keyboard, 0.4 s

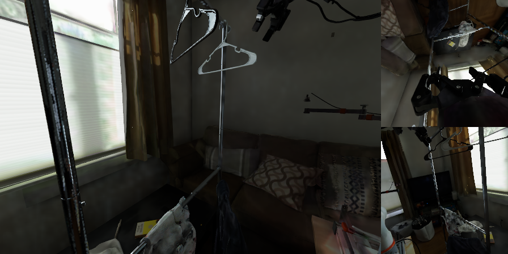R 236 -212 525, -39 86 34, -73 -7 -68, 89. Camera 802, 0 18 98, 100 1 0

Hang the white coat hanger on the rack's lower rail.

> d11 r42 w58 i4 e6 j1
